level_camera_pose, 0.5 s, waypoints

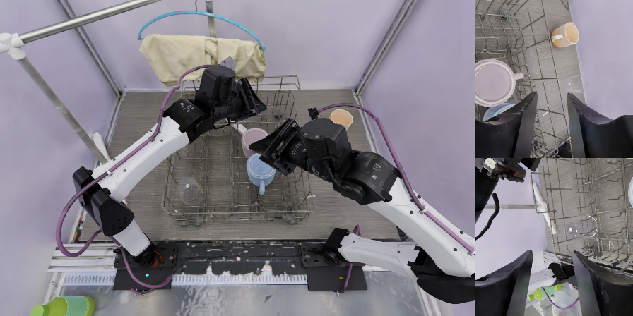R 51 513 314, -57 47 67, 55 83 -12, 48. L 49 533 472, 58 44 68, 72 -67 -19, 37. Camera 856, -1 87 50, 100 1 0
R513628328443547567555583488048 L512633368558544568572433481037

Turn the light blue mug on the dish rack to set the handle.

R516653323472576558592539492050 L513632367563542565570432477037
